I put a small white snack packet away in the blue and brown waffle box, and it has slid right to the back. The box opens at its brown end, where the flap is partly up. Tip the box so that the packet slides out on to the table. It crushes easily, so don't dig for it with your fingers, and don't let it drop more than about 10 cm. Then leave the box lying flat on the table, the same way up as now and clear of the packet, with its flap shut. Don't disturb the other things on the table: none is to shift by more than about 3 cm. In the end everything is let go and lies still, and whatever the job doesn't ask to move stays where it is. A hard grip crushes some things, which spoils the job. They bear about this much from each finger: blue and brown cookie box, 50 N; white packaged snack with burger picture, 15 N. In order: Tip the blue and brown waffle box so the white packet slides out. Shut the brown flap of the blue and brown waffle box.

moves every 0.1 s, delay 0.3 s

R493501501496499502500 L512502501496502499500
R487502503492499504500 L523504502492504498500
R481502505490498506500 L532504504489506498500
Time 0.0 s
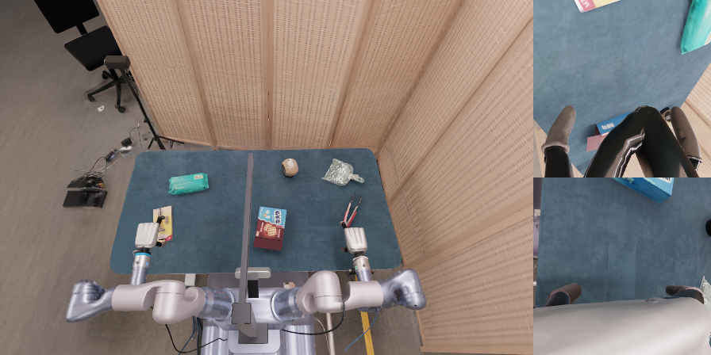C561 R589809347467586538495458591097e612731278 L392802351552574543493453588096e370729275

R479502506489497507500 L534505505487506498500
R481501505490497506500 L531504504488506497500
R481501506490497505500 L531505505489506497500
R480503506489498506500 L533506505488506498500
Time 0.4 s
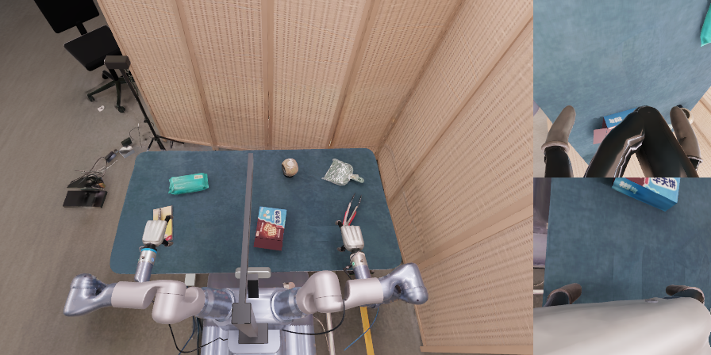C561 R583811348459588525496471596097e612726282 L404804352557577529498467594096e370725279

R481502506490498506500 L532504505489506498500
R481502507490497506500 L531505506489506498500
R480502507489497506500 L533506507488506498500
R481502507490497505500 L532505506489506497500
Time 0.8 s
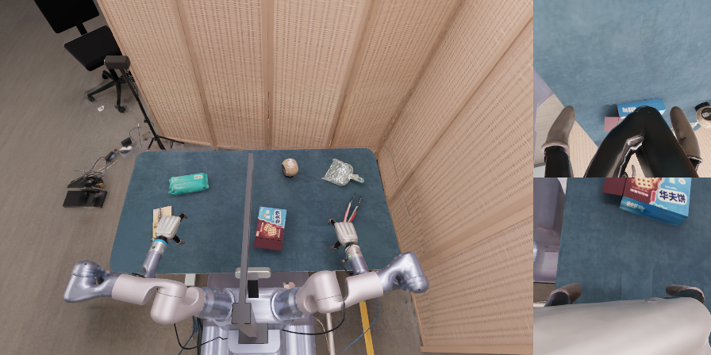C561 R575813349451587509496487599097e610718289 L417806355562578509505484599096e373718289

R481502507490497505500 L532505506489505497500
R480503508489497506500 L534507507488506498500
R482503508491497505500 L532505507489506498500
R484504509491497505500 L532506507489506498500
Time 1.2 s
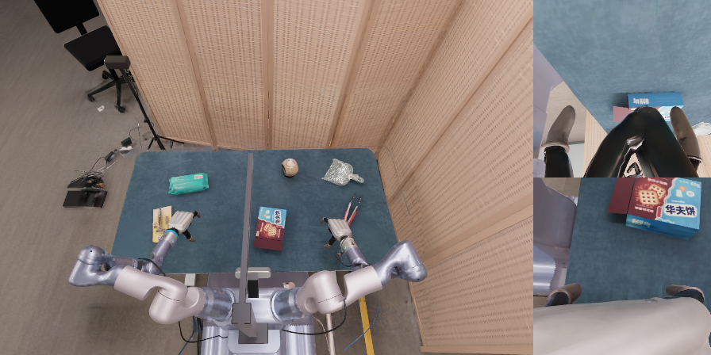C561 R567814351444582494494502600097e607713295 L430809357565576492513500599096e378714299

R483505508489497506500 L534508507488506497500
R484504508490497504500 L533507507489506497500
R484505509491497504500 L532508507489506497500
R482506510490497506500 L534509508488506497500
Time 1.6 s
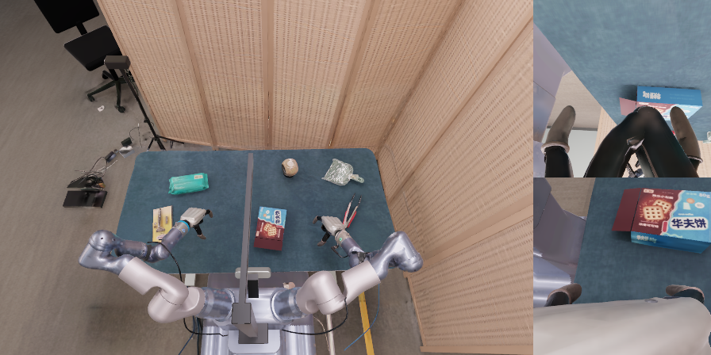C561 R561816353437576482490515598097e604710300 L441812360566571477520513597096e384711309

R484507509490497505500 L532509506488506498500
R485508508490497504500 L533509506488506498500
R484508508490497505500 L534510507488506498500
R485509508490497505500 L533510507489506498500
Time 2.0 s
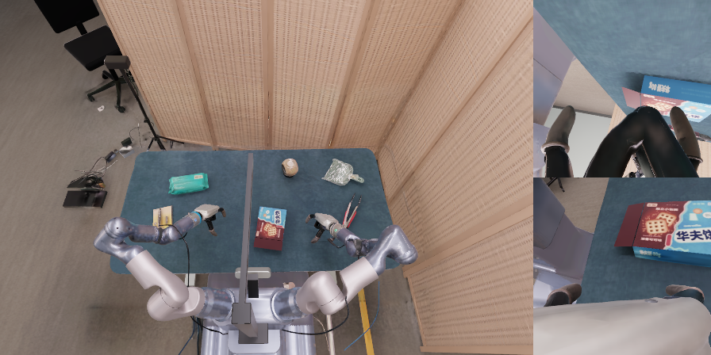C561 R554818356433568470486528595097e602711304 L453815364566564461528527592096e393710319

R492511508492500503500 L531510506489506498500
R495508504494498503500 L519506502493504498500
R490503507496493502500 L518506502494504498500
R486502509495495503500 L518507504493504499500
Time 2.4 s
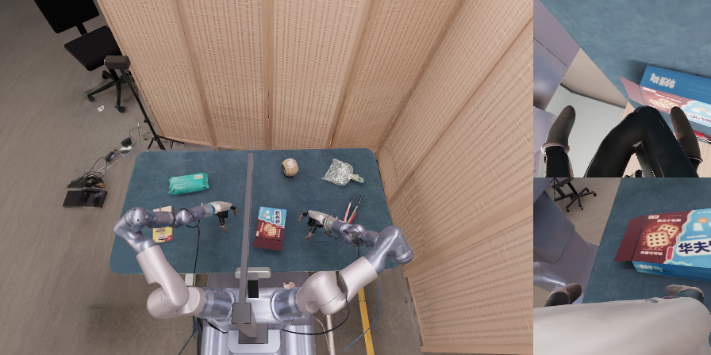C561 R548822359427556461484542589097e599715311 L466819368565554446536541584096e404713328

R487504507496496502500 L520506504493504499500
R491503505498497501500 L514504500495503499500
R493503503497498502500 L511504501496502499500
R495503503497499502500 L510504502496502499500
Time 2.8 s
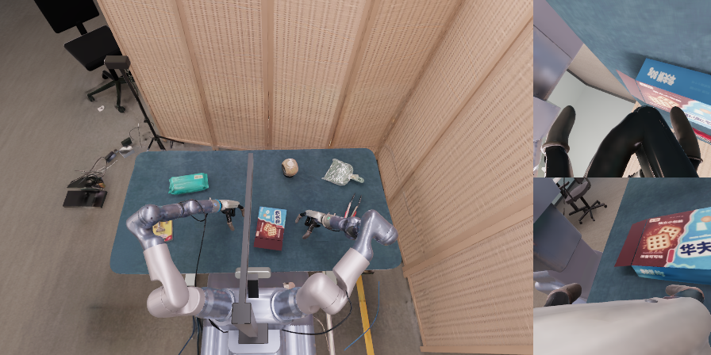C561 R544823361427550454478547586097e590714321 L473821370563548439541547578096e410718332

R495503503498498501500 L511503502497502499500
R495502503498498501500 L509503500497501499500
R496502502 L508502501
R496502502498499501500 L507502501498501500500
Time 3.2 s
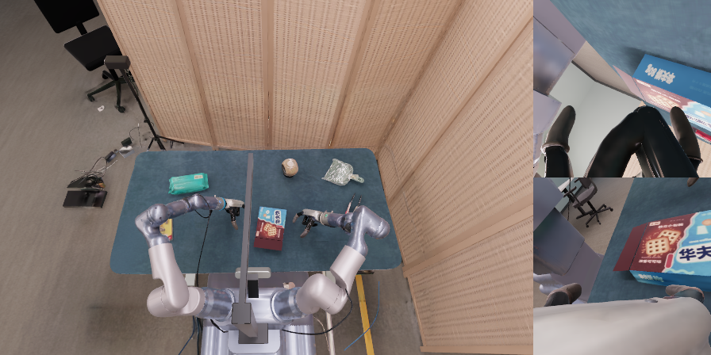C561 R543824362427547451476550583097e586715325 L476823371562544435543550575096e414721334

R496502502 L507502501497502500500
R496502502499499501500 L507502501497502499500
R497501501 L505501500
L503500499
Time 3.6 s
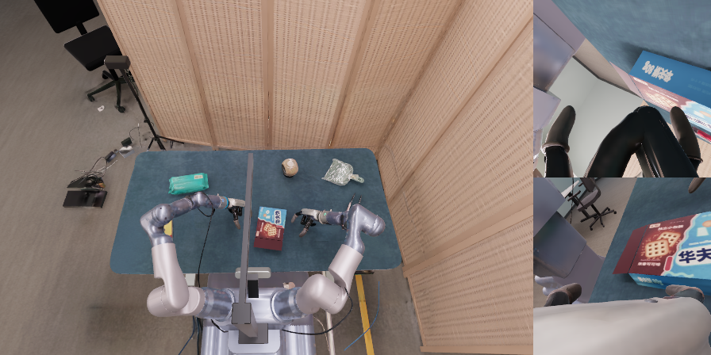C561 R542825363426545449475551582097e584716326 L478824372561542433544552573096e417723335

hold
hold
hold
R499512500 L501512500
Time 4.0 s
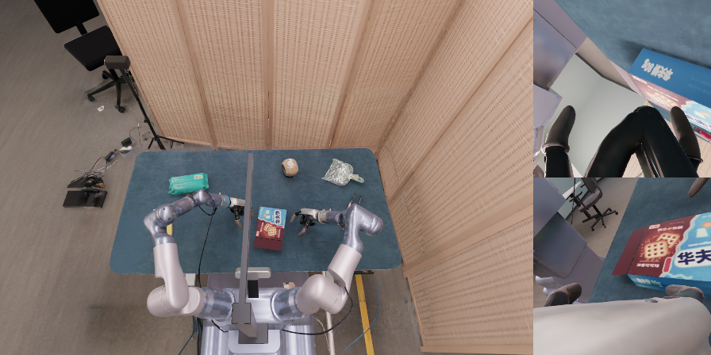C561 R541825363426544449474552582097e583718328 L480824372561541432545552572096e419726335

R497523500 L503523499
R494528499 L505528497
R492527500 L508526498
R489521501 L511520498
R488516501 L512514497
R485506502 L515505498
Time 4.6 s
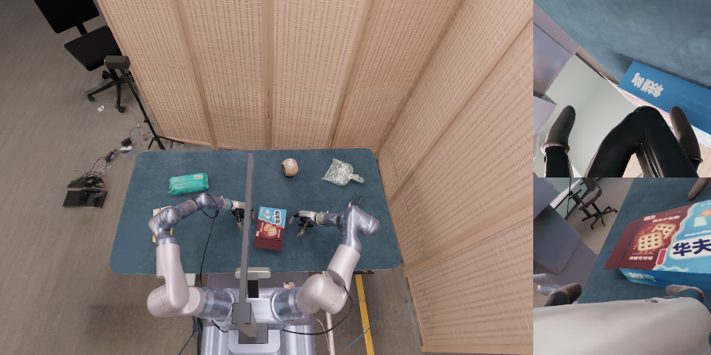C561 R539834363427544448474551582097e582724329 L482833371561541432545552572096e421732336

R484499503 L517499499
R481489502 L520490496
R475481500 L523483492
R475475499502498504500 L520478490502500498500
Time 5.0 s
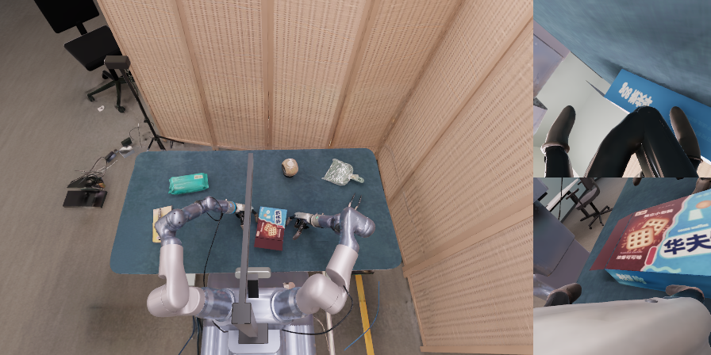C561 R536838364427545449476552582097e581727330 L486837371561542433544553573096e424735336

R474470500506498506500 L516478490505500497500
R474470498512498506500 L514480489509501496500
R468477491511498508500 L514482487513501495500
R477476495510501508500 L514487488507501495500
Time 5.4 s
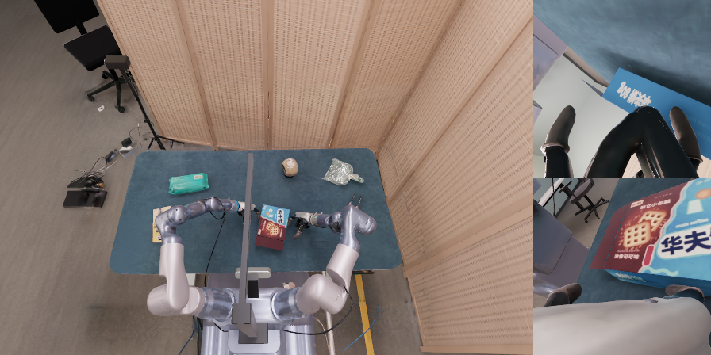C561 R537835364431552450479551583097e585726326 L488831371561547436543549576096e425728337

R481474496515501507500e546566422 L515488487509501495500
R484472497522501505500 L515488484514502494500
R485474494524501505500 L514488481517502494500
R481476490521501507500 L512488482517502494500
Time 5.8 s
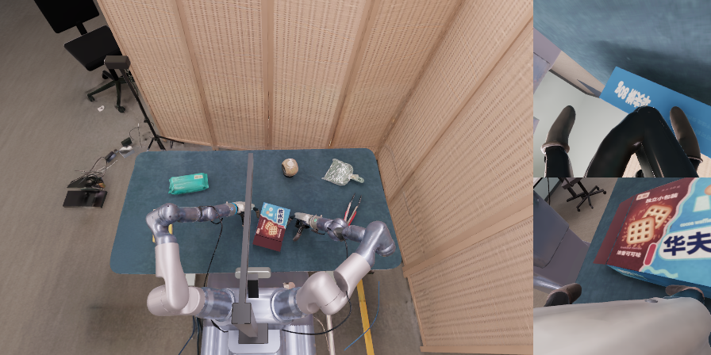C561 R536831361434562458477537590097e601739305 L488827370562558447543531585096e419724335

R479481487520499506500 L511490481517502494500
R478482486520499505500 L511492481518503495500
R478482487519498505500 L511493481517503495500
R478482490516498505500 L512493482514503495500
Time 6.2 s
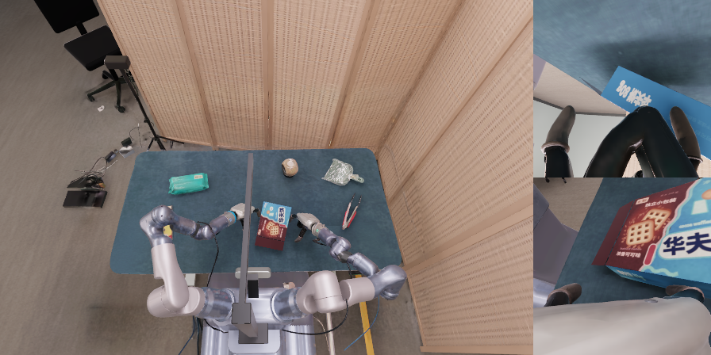C561 R538828360436573476478512597097e605757281 L488824366565566462544509589096e414728334

R479483492513498506500 L512495483510503496500
R479484493512498506500e478515470 L513496483508503496500
R479485493513497505500 L513496482508504496500
R480485495510498506500 L514496482507505496500
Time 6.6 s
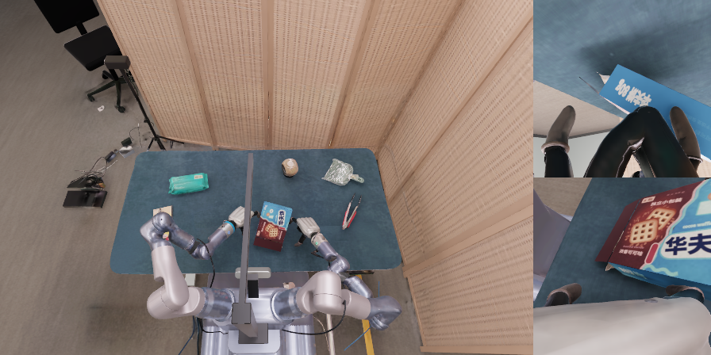C561 R537826355438578492477492597097e597768260 L488822364566572479543487589096e412740332

R482485496509498505500 L515497481506505496500
R482486496510498504500 L515497481506505496500
R482486497507498505500 L515498483502505497500
R482486499504498506500 L515498485499505497500
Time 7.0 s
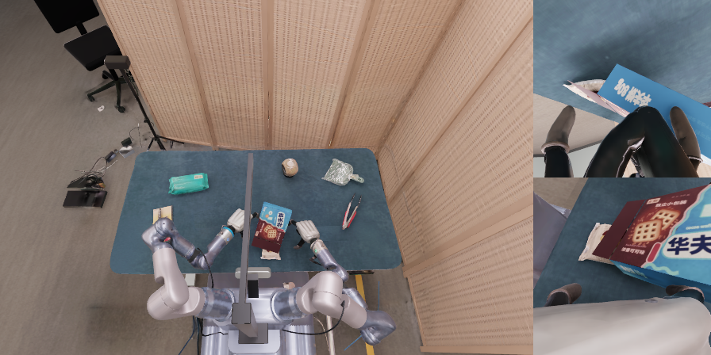C561 R536826353439579500477481595097e592771252 L487822362567573488542476587096e411746330

R483486500503497505500 L515497487499505497500
R483486500503497505500 L515498487499505497500
R483486501503497505500 L515498487498505497500
R482486501503497505500 L515497487498505498500
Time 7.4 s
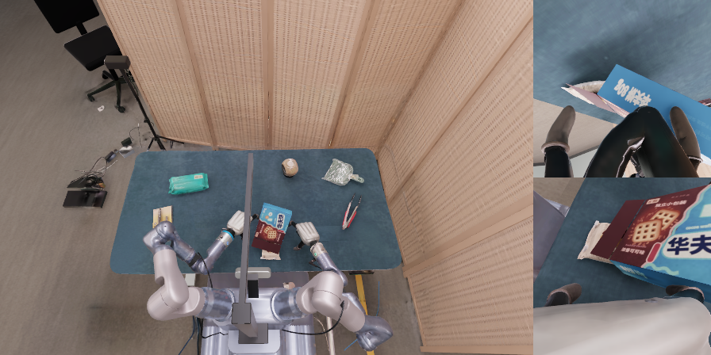C561 R536826352438579502477479595097e590771250 L487822361567573489542474587096e411749329

R482486501503497505500 L515497487498505498500
R483486501503497505500 L515498487498505498500
R483486501503497505500 L515498487499506498500
R483486501503497505500 L515498487499506498500
